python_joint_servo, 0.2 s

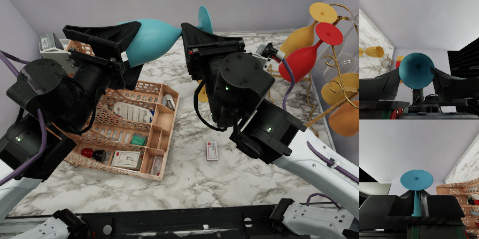R joints 48 78 79 0 43 88, 356 -44 449, 100 9 -1, -1 -1 -100, 11. L joints -37 68 74 -7 -14 -91, 333 66 448, 92 -38 -3, 3 -2 100, 82. Camera 17 -9 797, 40 -1 -92, -5 -100 -1
right.servo_j([0.844, 1.354, 1.372, -0.002, 0.753, 1.540])
right.gripper.move(0.011)
left.servo_j([-0.654, 1.195, 1.293, -0.127, -0.247, -1.581])
left.gripper.move(0.082)

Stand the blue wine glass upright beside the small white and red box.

right.servo_j([0.841, 1.352, 1.369, -0.002, 0.754, 1.537])
right.gripper.move(0.000)
left.servo_j([-0.654, 1.195, 1.296, -0.132, -0.247, -1.580])
left.gripper.move(0.041)
